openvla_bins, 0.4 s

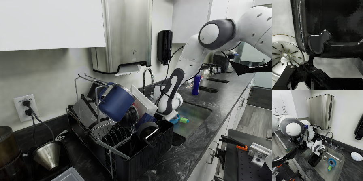R 141 289 940, -4 93 36, -68 24 -70, 75. Camera 472, -1 -94 -34

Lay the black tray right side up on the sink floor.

128 128 128 128 129 128 218
